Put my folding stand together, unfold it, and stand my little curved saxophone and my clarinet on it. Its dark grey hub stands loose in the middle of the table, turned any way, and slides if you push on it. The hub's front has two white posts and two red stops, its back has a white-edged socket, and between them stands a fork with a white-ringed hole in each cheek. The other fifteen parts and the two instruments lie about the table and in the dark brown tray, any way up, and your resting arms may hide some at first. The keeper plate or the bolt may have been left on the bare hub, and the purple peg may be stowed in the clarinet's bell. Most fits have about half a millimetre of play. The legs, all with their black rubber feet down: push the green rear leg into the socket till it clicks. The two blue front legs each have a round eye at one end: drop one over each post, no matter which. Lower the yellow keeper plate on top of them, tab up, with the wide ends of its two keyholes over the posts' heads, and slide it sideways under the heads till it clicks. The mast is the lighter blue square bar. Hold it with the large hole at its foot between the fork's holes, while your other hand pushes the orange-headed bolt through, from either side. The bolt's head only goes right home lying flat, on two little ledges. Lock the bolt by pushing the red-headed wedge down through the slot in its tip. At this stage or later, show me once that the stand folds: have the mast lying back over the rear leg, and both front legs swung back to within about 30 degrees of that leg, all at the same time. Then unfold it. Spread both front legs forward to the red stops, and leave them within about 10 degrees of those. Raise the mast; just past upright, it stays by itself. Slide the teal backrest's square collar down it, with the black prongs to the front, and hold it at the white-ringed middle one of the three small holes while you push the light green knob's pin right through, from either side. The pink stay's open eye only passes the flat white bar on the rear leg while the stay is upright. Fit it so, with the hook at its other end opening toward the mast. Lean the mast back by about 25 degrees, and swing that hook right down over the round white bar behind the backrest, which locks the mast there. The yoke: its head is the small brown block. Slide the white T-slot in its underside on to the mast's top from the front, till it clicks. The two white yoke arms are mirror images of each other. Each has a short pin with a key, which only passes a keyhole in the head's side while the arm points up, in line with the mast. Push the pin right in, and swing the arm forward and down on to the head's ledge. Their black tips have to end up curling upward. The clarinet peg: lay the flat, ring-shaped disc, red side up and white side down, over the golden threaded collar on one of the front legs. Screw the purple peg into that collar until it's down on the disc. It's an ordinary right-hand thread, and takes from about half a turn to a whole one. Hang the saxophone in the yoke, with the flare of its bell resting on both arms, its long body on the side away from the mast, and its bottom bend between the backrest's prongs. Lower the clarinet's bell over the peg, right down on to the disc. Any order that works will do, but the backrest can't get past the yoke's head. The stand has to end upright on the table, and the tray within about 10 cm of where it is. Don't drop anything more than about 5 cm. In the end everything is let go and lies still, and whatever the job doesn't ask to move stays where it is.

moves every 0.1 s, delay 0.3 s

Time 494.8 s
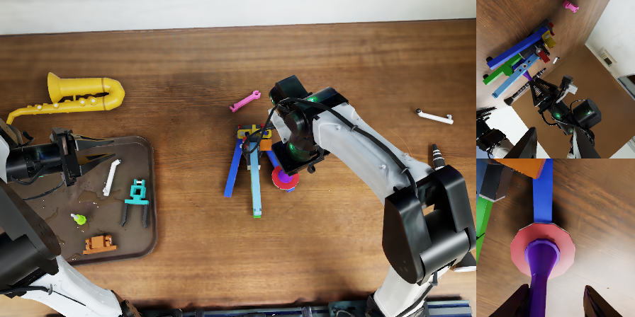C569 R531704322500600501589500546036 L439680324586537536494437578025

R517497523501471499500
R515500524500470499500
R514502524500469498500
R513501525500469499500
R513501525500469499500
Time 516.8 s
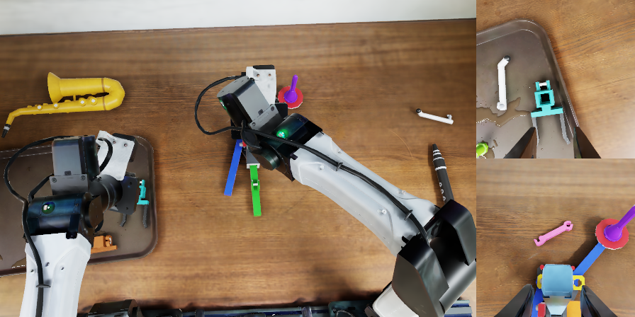C569 R508678345497570571600499505032 L447684307510587548598499481025

R500475479501500501500 L537499503496493492475
R499465479504499503500 L538501509497491491475
R501459483506500504500 L534502512497489492493
R513464482504498504500 L534503516499489493500
R524472481501496502500 L535504517499489494500
R529478479499494502500 L533505517499490494500
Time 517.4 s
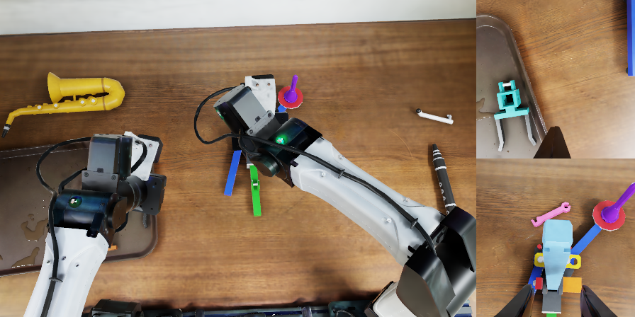C569 R509678337499575566600496506032 L461686306516589543598492481000

R533486481498493501500 L533506517499490494500
R535494482497492500500 L535507519500490494500
R534498483497491500500 L534507518500491494500
R534500484497490500500 L533509518499491494500
R535501485498490500500 L534511519499491494500
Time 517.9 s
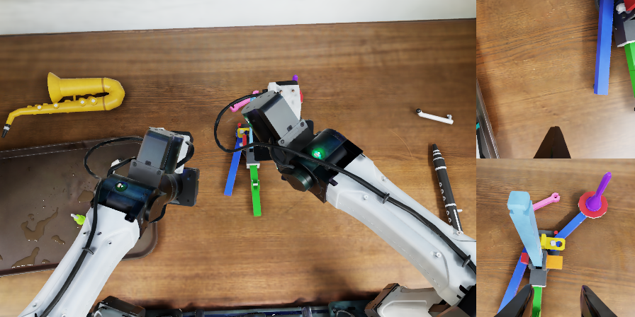C569 R519672330496577564600498509032 L476691310519590540598485488000

R532502485498490500500 L534511519500492494500
R532503485498490500500 L533514518499492494500
R532504486498489500500 L533516517499492494500
R532504486498489499500 L532516517499493494500
R531504486499488499500 L527518514498493494500
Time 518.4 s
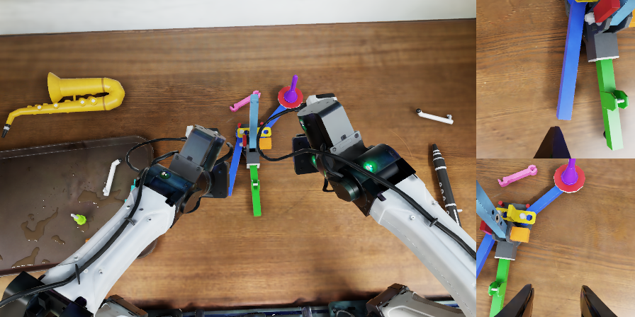C569 R536676324493581558599499515032 L490699315522589539597478494000

R528504486499488500500 L522516514499493494500
R525503487499489500500 L519514512499494495500
R517500490500489500500 L516511509499495496500
R512498492501490500500 L511505507499497497500
R510497493501491500500 L508499507500498497500
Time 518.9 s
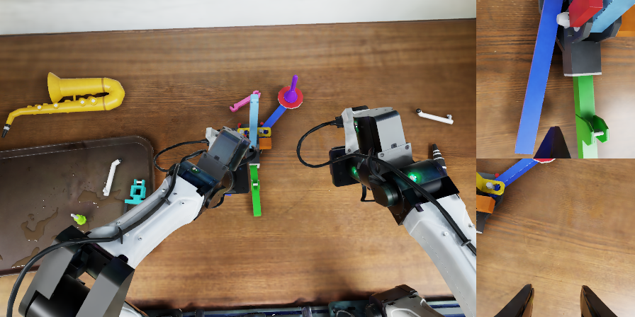C569 R552681319491585552598499520032 L500708319525589538596472501000

R510496493502492500500 L506496508501498497500
R508496494502493500500 L506496508
R506495495502493500500 L506496508
R505495496502494500500 L506497507
R505495496503494500500 L505497506
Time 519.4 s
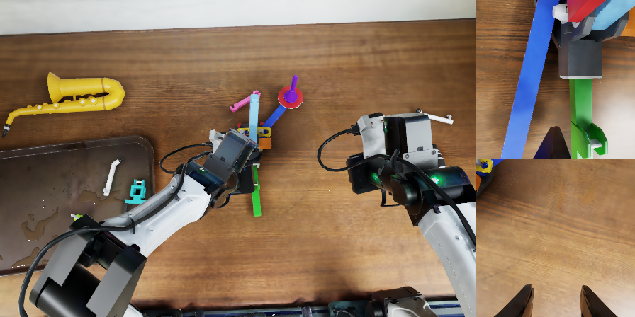C569 R559684316488587548597500525032 L502711319525589537596471504000

R506496496503495500500 L503498504
R505495496503495500500 L502499502
R502494497503496500500
R499494498503496500500
R498494499503497500500
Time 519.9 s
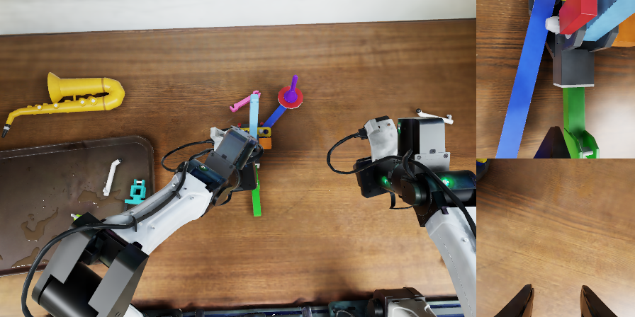C569 R562685314486588546596500528032 L503710321526589538595470505000

R499494499503497501500
R499494499503497501500
R499495499502498500500
R499497500
hold
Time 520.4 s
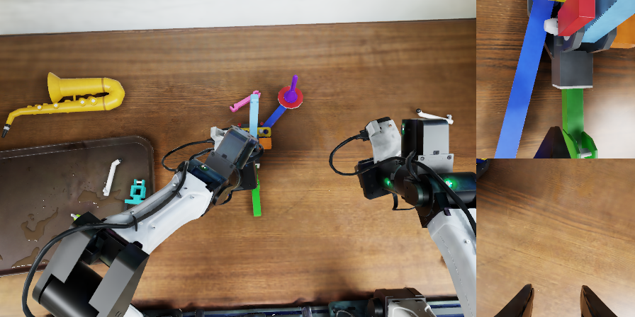C569 R562684314485587547595500530032 L503710321527588538595469505000

hold
hold
hold
hold
hold
